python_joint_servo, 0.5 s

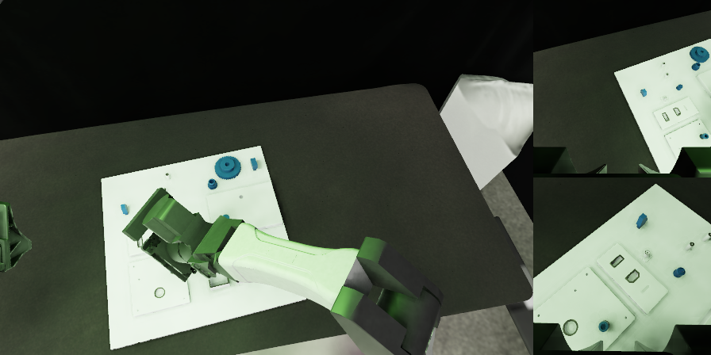R joints 50 111 79 -20 0 1, 306 105 67, 41 47 -79, 75 -66 0, 34. L joints 28 84 81 -55 32 38, 326 349 207, 64 -25 -73, -34 -94 3, 35. Camera 14 -4 827, 50 -9 -86, -19 -98 0
right.servo_j([0.867, 1.931, 1.374, -0.346, 0.008, 0.009])
right.gripper.move(0.034)
left.servo_j([0.489, 1.470, 1.406, -0.954, 0.551, 0.668])
left.gripper.move(0.035)

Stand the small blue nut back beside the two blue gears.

right.servo_j([0.906, 1.998, 1.428, -0.318, 0.003, 0.007])
left.gripper.move(0.034)
